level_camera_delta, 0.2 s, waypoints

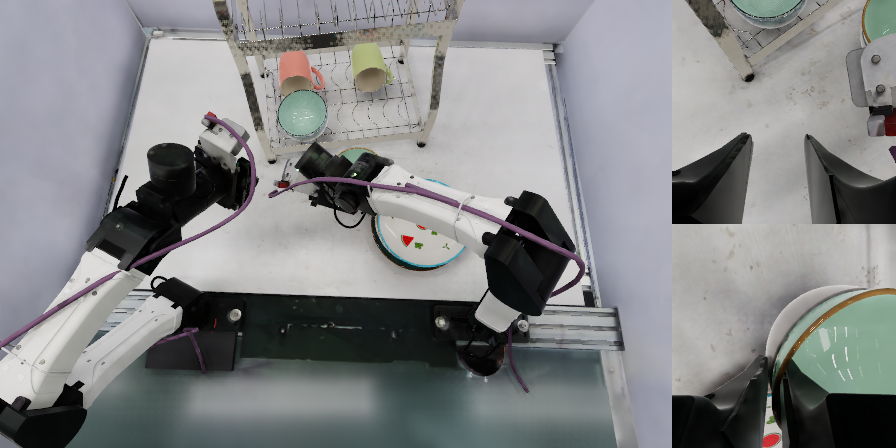R 22 735 294, -16 91 37, 29 -32 90, 10. L -173 623 294, 44 52 74, 86 0 -51, 41. Camera 827, 0 95 30, 100 0 0

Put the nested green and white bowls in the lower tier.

R522450523516498508490 L500500500500500500501
